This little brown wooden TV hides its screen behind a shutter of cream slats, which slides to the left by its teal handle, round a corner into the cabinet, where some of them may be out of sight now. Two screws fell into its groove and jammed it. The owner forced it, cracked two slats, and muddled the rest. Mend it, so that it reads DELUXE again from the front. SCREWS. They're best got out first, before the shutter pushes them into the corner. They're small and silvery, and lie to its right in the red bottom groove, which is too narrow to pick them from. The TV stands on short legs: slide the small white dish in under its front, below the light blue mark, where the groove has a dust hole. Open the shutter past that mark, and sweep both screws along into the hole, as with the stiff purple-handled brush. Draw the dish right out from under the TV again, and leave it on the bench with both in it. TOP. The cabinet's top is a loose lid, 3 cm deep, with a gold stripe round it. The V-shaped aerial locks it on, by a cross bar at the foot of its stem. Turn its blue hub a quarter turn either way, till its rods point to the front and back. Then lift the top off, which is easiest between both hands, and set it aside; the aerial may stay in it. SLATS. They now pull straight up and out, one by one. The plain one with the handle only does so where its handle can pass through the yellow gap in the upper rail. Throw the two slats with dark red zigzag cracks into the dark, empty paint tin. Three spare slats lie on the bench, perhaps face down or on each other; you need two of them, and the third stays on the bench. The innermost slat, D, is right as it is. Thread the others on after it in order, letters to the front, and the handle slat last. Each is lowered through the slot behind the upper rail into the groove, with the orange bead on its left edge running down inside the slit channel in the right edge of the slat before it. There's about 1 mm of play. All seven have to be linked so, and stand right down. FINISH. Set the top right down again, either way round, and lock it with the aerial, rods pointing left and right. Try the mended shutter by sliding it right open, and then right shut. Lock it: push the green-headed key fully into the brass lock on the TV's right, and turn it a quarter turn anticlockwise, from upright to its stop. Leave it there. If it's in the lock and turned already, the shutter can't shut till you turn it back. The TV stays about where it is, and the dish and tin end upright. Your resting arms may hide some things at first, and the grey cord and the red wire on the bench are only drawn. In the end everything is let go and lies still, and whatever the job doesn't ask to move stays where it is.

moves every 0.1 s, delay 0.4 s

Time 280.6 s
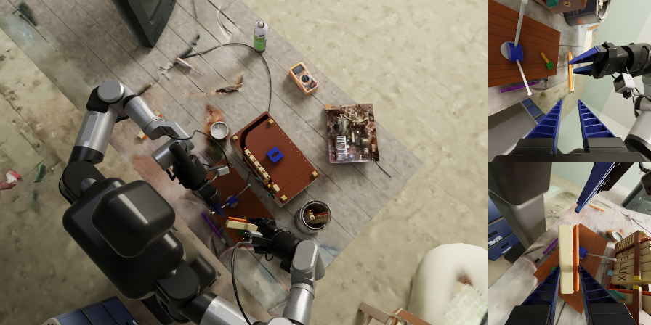C577 R495828271428558538529476593035e517750194 L478812276550563440553424464033e396772364

L508508491500501500500
L510510488
L512511489500501501500
L510509490
L510509491
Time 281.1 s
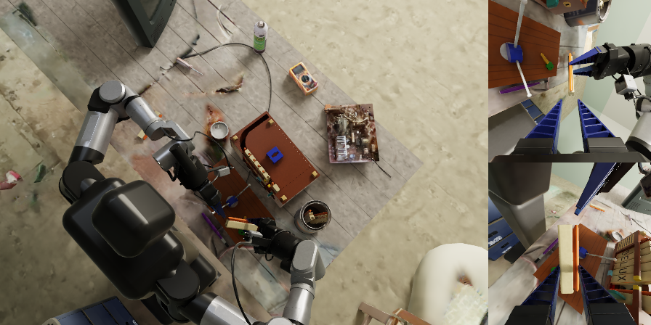C577 R495828271428558538529476593035e517750194 L479813275550563441553424463033e397773364

L505505495500501500467
L502501498500501500467
L501500500500500500482
L501500500500500500486
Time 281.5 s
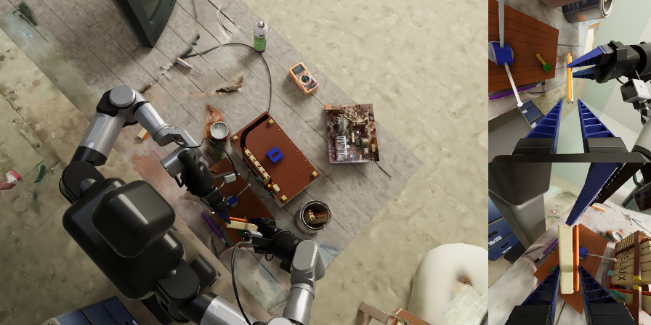C577 R495828271428558538529476593035e517750194 L483817271548564440554424463033e403775361

L501500500499500500486
L501500500499500500486
hold
hold
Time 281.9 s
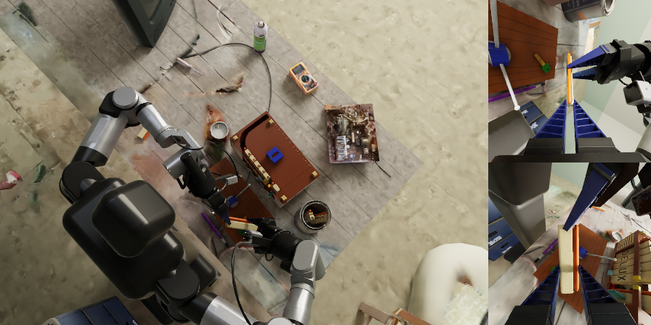C577 R495828271428558538529476593035e517750194 L484818270548564440553424462014e405776360

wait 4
R500499500500500500528
R500499500500500500528
R500500500500500500523
R501500500501501500506
hold
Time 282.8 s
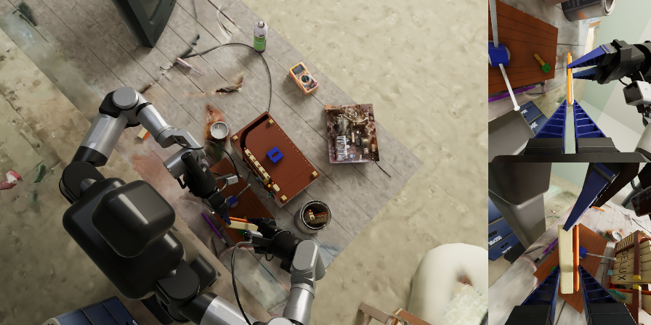C577 R495828271428558538529476593037e517750194 L484818270548563439553424463014e405776360

hold
hold
R510493495
R519485490
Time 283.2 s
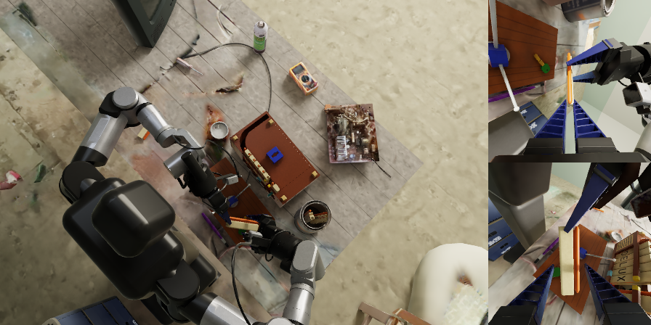C577 R495828271428557538530475592062e517750193 L484818270548563439554424463014e405776360

R523489488497507501500 L505494506499496504490
R520497486493512503500 L511488511498493508490
R510511484489520506500 L522479520497489514490
R503522486486526507500 L528475525495485519490
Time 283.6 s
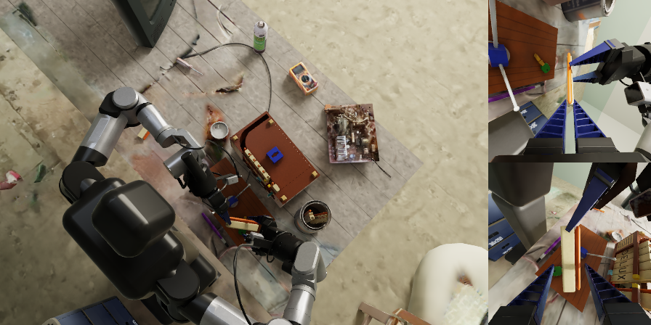C577 R497826269427557538530476593062e516750192 L484818270548563439553424463014e405776360

R497528484485526509500 L534472530494481519490
R497528486486526510500 L533473530494479518490
R497532485485527510500 L532474529494477517490
R496534485485526509500 L529475527494477517490
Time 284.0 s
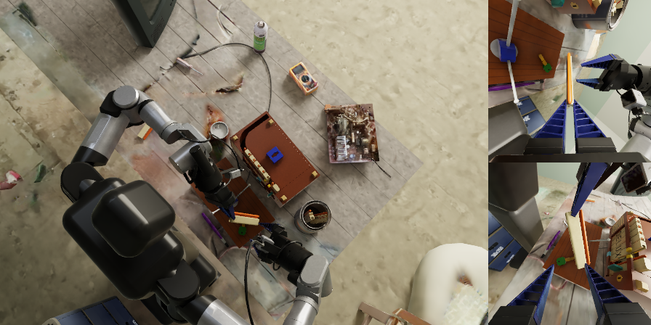C577 R504827264434559547551489585062e513747188 L489813275543569442570434473014e408771359

R493534485486524509500 L525477525493478517490e516485487
R492533485488523508500 L523478523492478516490e515487487
R493526488491517506500 L521482522492477516490
R494519491494511505500 L521485524493477516490
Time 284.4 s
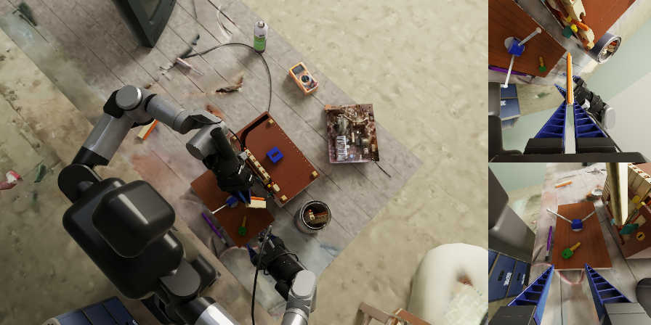C577 R503840258447562558580514558062e510746183 L501803287540575448589455504014e416762355

R497509496497505503500 L519491523494479515490
R498503497 L517494521495481513490
L512496515496486510490
L509497511497491507490
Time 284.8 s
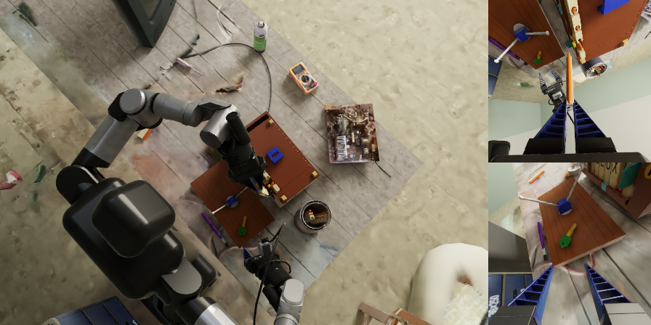C577 R501852253458567562591530530062e509747181 L510795296537580452590480538014e422756350

L505499506499495503490
L502499502
hold
L500499502
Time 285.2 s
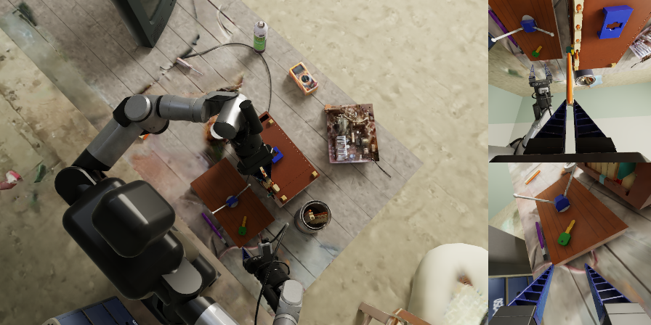C577 R501853253458567562591532526062e509747182 L516793303534583455581498559014e427751344

L501499502
L501500502
hold
hold
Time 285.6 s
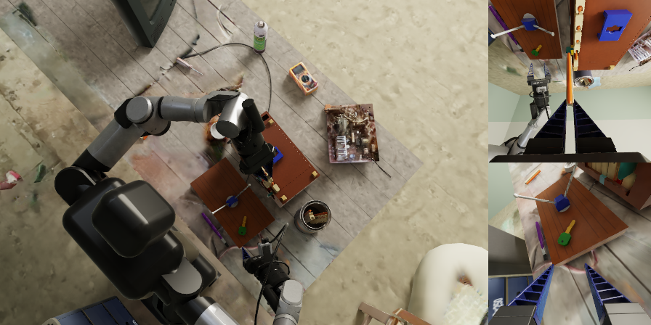C577 R501853253458567562591532527062e509747182 L516792304534583455579500561014e428751343

hold
L505500504
L509501506
L510502504500501500490
L510501504
L506502502
L502504499
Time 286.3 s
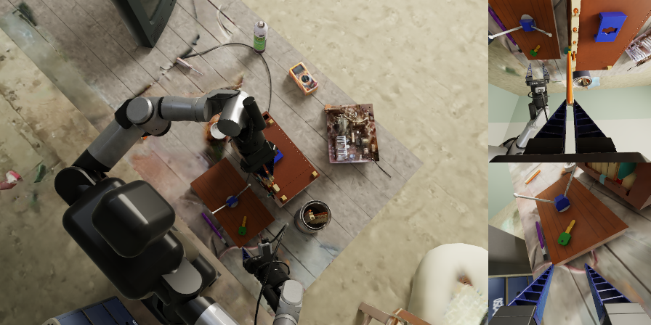C577 R501854253458567562591532527062e509747182 L518792305534583456579499561014e429751342

L500506498
L500507498
L500506499
L500507499
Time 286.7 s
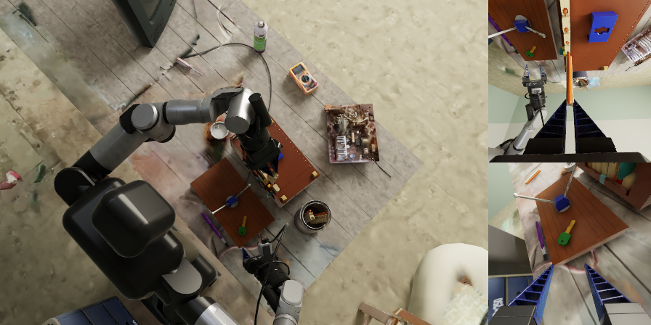C577 R501854253458567562591532527062e509747182 L521793307534583456580499560014e432751337

L500505500
L500503500
hold
hold
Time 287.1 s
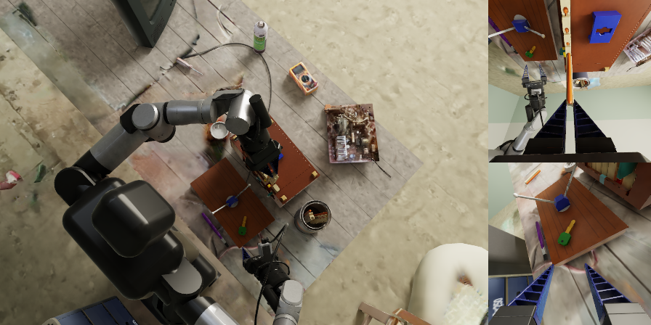C577 R501854253458567562591532527062e509747182 L521795307534583456580499560014e432752338

L500507499
L499514499
L499518500
L499519500
L499528500
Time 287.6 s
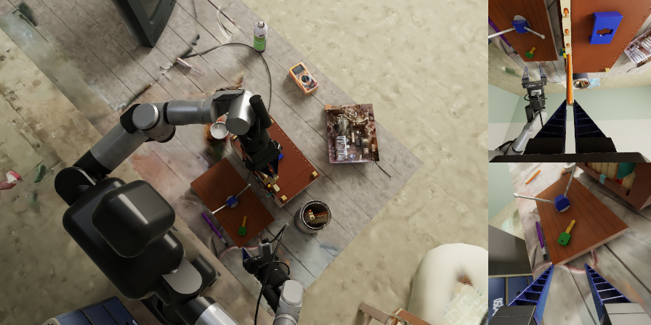C577 R501854253458567562591532527062e509747182 L521797307534583456580499560014e432753338

L499536501
L499540501
L500539500
L500532499
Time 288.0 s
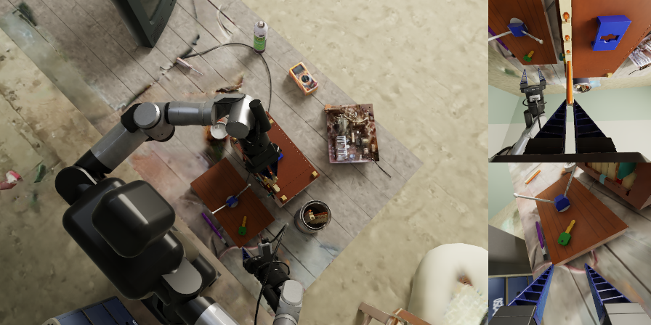C577 R501854253458567562591532527062e509747182 L521804306534583456580499560014e431757340

L500524500
L500518500
L500515500
L500509500
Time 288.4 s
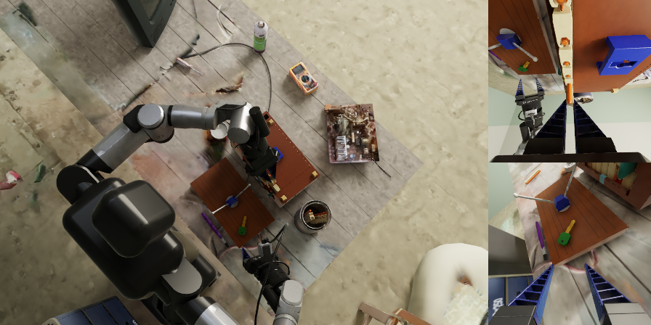C577 R501854253458567562591532527062e509747182 L521819307534583456580499560014e430764342

L500504500
hold
hold
L500502500
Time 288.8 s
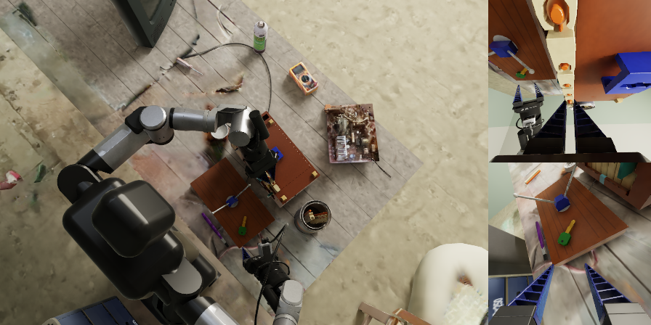C577 R501854253458567562591532527062e509747182 L521826307534583456580499560014e430768342

L500504500
L501503500501500500514
L500502500501500500513
L500502500500500500510
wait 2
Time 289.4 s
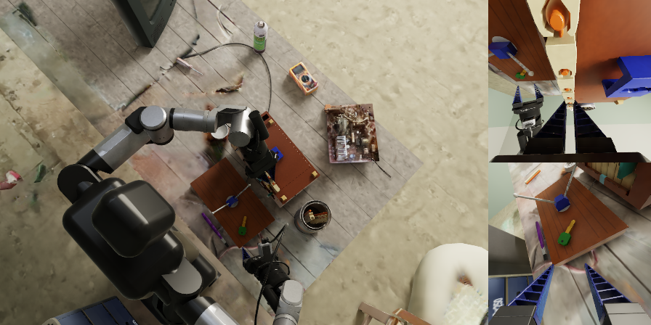C577 R501854253458567562591532527062e509747182 L521826307534583456580499560015e430769342

hold
L500487499
L500475499
L500472501501501499500
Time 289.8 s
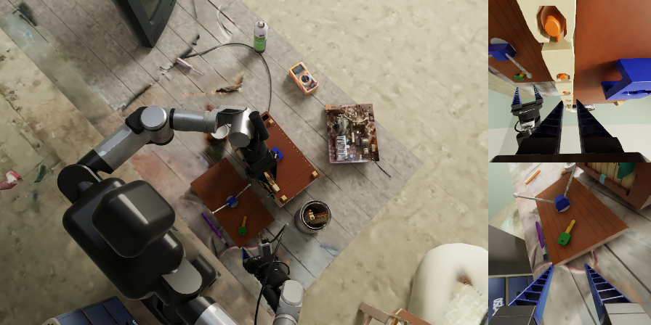C577 R501854253458567562591532527062e509747182 L521827307534583456580499560026e430769342

L499477501501503499500
L493488504505509494500
L489496507508515490500
L482502508510521488506
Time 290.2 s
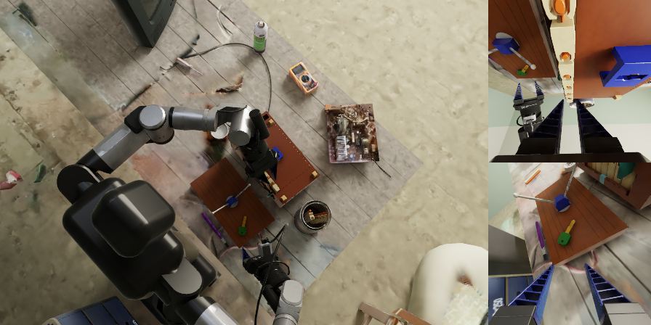C577 R501854253458567562591532527062e509747182 L521821307534583456580499560026e430766342

L481502508511523486506
L480503509512523485507
L478503508512524485500
L474505507512524485506
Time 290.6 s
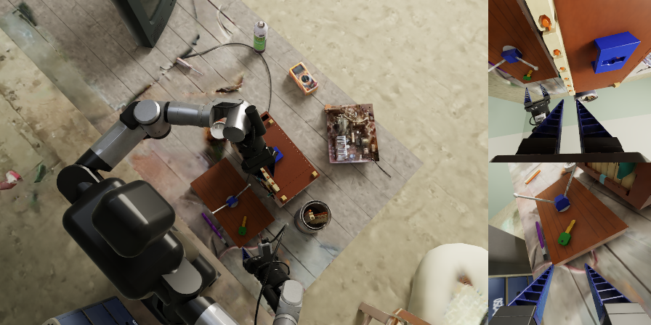C577 R501854252458567561591532527062e509747182 L517817309535583457588486545028e426764346

L471507507512524485500e470516519
L465511505511524485506e466519519
L462514504510524485505
L459517505511524485507
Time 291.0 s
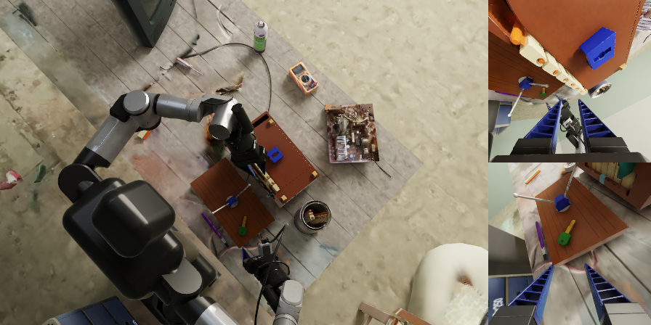C577 R501854252458567561591532527062e509747182 L509818313539583459592461508036e417766354

L457518504511524485505
L456520505512522484507
L457522505513520483505
L457523505513520483506
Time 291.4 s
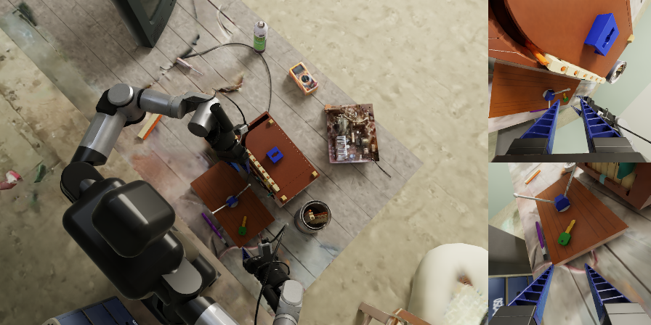C577 R501854252458567561591532527062e509747182 L494823316543580458576443468044e402772362

L457524505513521482500
L459525504513520482506e446510494
L461527503513519483505e450509491
L466527500513520484508
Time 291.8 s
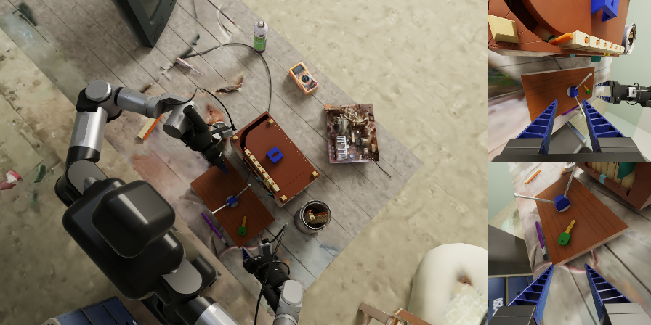C577 R501854252458567561591532527062e509747182 L477831319549577459544437436053e382777366

L469528500514520485506
L475526498513518486507
L478526496512517487505
L484519496509512491500
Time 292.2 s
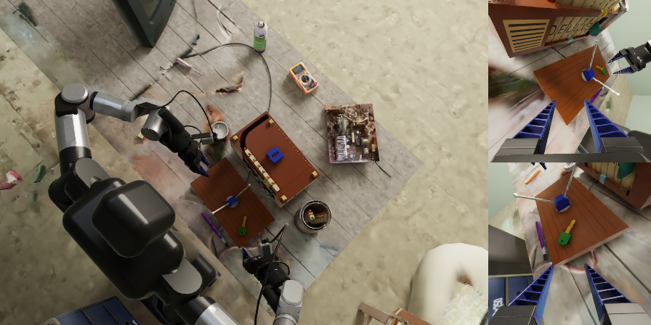C577 R501854252458567561591532527062e509747182 L461842321556571457504446416061e361780364

L488514498505507495500
L494506499503504497500
L497503500
hold
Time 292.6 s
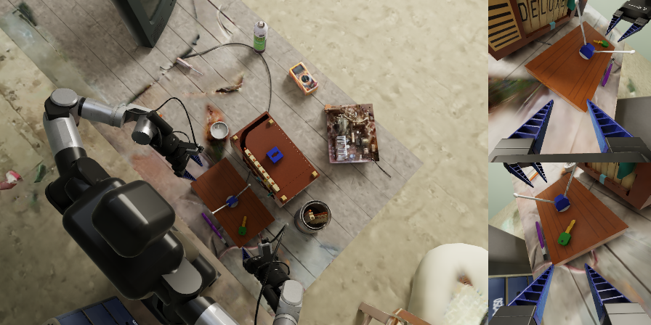C577 R501854252458567561591532527062e509747182 L452852320559567455471466411069e351782360

hold
hold
R498504504 L503504495
R496509508 L506507490
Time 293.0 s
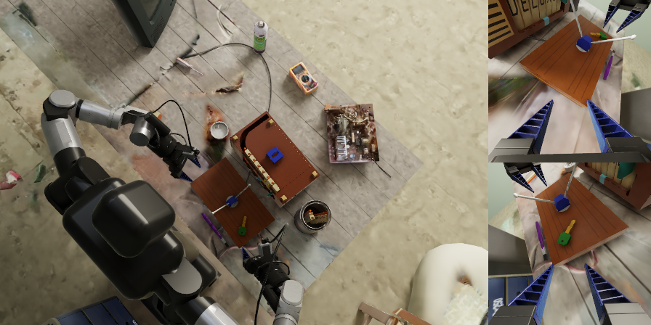C577 R501854252458567561591532527062e509748182 L450854319559566455465470411069e349782359

R494509509 L508506486
R494508508 L508505488
R495505506 L506502491
R496502503 L503501495
R497501503 L502501496
R496500504 L503500496
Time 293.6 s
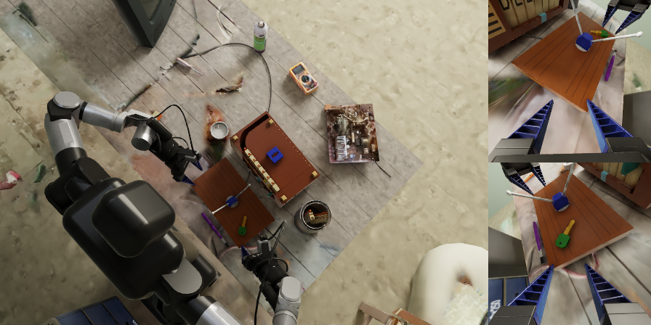C577 R500857255459567561591532526062e511750183 L452857316559567455466470411069e351785359

R496500504 L503499495
R496500504 L503499495
R497497504 L503496494
R497495504 L503494494
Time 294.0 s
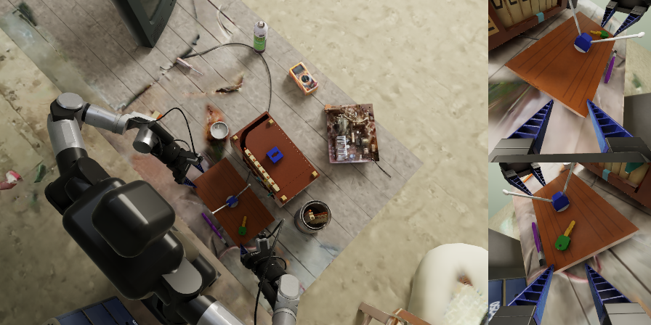C577 R498858257459567562591532526062e512751184 L453858314559567455466470411069e352787359

R497485504 L503484494
R496475504 L504474495
R495468505 L504467497
R496465505 L504464497
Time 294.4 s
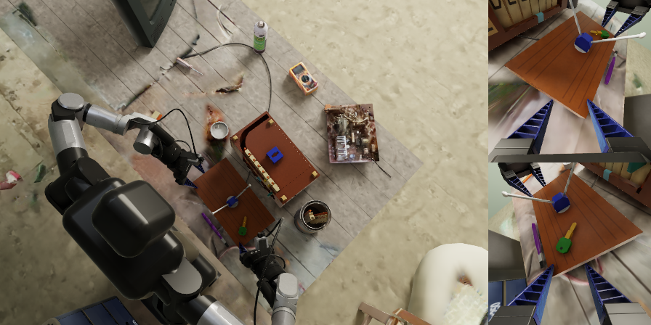C577 R498857257459568561591532526062e511750184 L454858314559567456466470411070e353787359

R497457506502498501500 L505456498
R498451508 L506449499
R499448509 L507447500
R498448508e482476494 L506447500e503481504
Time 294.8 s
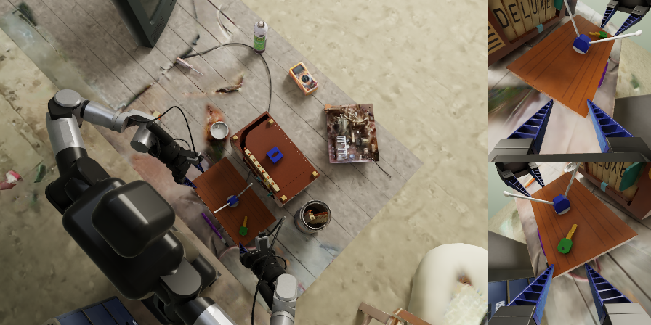C577 R498848257460568561591532525063e507745180 L454849313559568455467470411070e353782361

R500450509e485478498 L508449502e505485504
R500454509 L510451503
R508464517 L518462511
R516474525 L524472517
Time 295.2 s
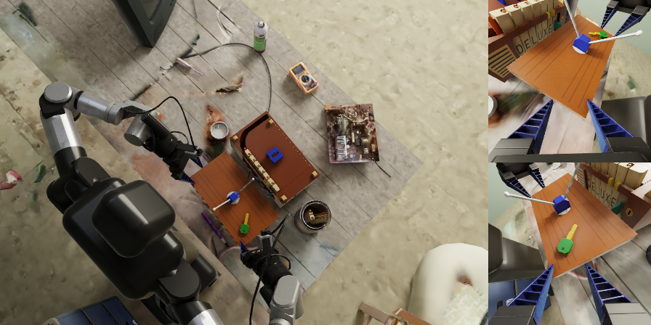C577 R500829259459567562591532525063e500737175 L455830315558568455467470411070e353773363

R524486532 L531483524
R529492537 L536490529
R532495539 L538495531
R533495540 L538496531
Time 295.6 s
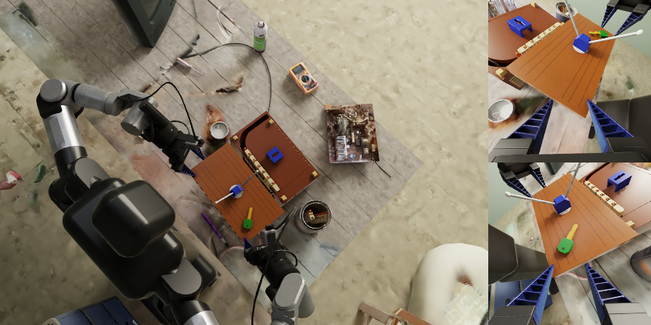C577 R503814263459568561591533525063e498733176 L459814319558568456466471411071e357768365

R533495540 L538496530
R533494540 L538496531e541511498
R532494539 L537495530e543508496
R532494539e518527542 L537494530
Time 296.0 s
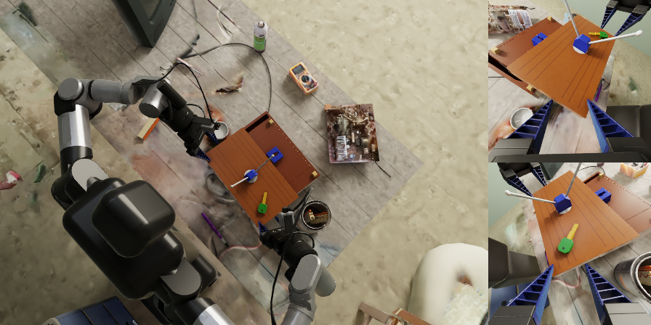C577 R516812276458568561591533526063e509742185 L473812333559568456466471410071e369772367

R525494531e512521535 L530494522
R517494524 L522496515
R508495513 L512497504
R501496507 L505497498
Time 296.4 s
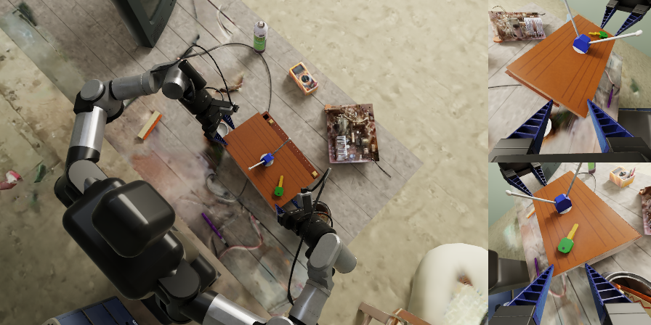C577 R531812290458568560591533526063e519752199 L487812347559568456466471411071e384776366

R498496504 L503497495
R497496503 L503497496
R499498501 L501498498
R499498501 L501499498
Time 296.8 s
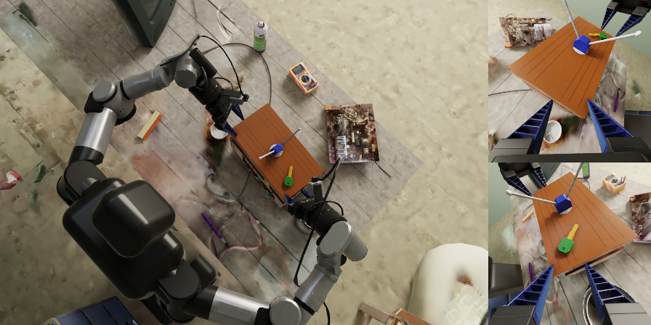C577 R537812297458567561591533526063e522758209 L493812353559567456467471410071e393775365

hold
hold
hold
hold
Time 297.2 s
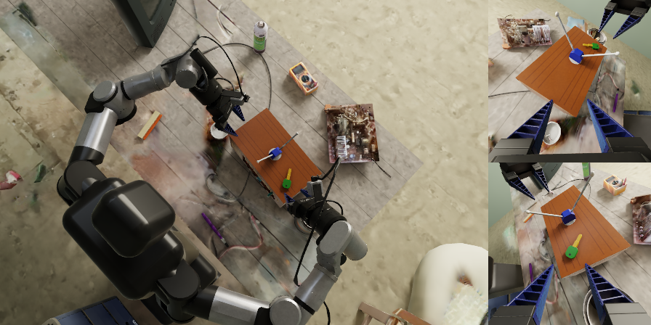C577 R537811298458567561591533527063e522758209 L494811353559567455466470411070e394775364

hold
R500498504504495500500 L493491506
R500497507507491502500 L485483511
R501495515510487503500 L483480516
R502493522512484502500 L484483513
R495496538511487498500 L491491508
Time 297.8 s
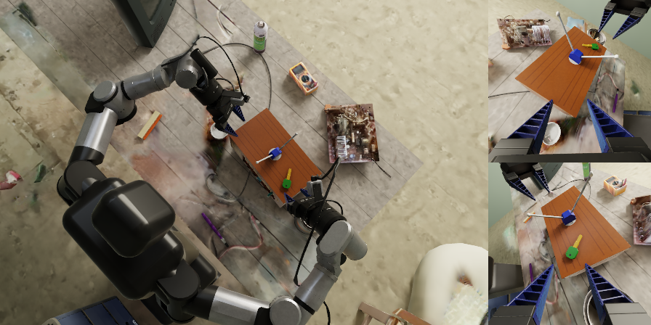C577 R536811298457566562590532529063e522758211 L494811352559567454465470411070e393774365

R493502548509489492500e492497557 L497498504
R486509548512493491495
R487516539514499489495
R486516525511499492500
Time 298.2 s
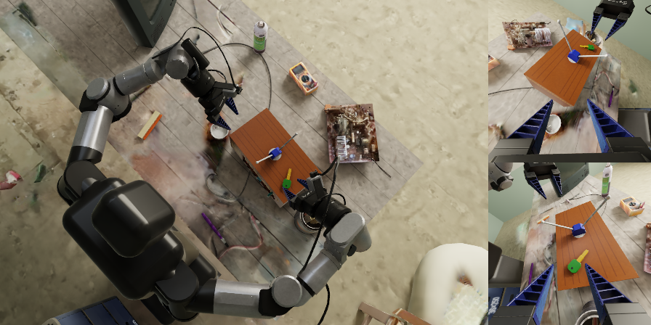C577 R534808306443555561581528551063e523761224 L488804356559566454465470411070e390771366

R486512517508498495500
R495507509504500497500
R498503501
hold
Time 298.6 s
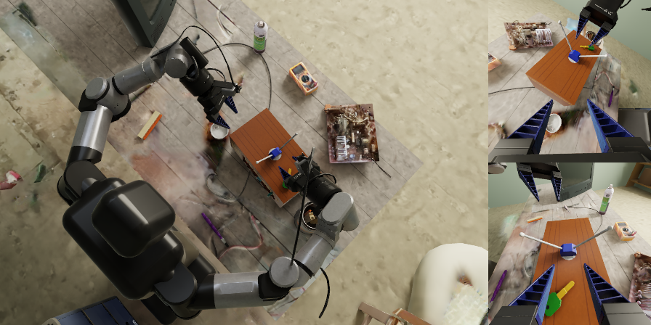C577 R530812325446551567580506560059e522761232 L488803357559566455465470411070e390771366

hold
hold
hold
R494506506
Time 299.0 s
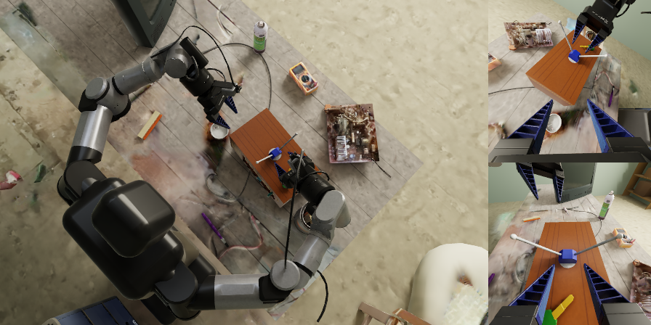C577 R528814328447550569579499561059e523763231 L488803357559566455465470411070e390771366

R488511512
R483514515
R486513513
R491508507499499501460
R497504501499500501460
R501502500499501500460
R500501500500500500460
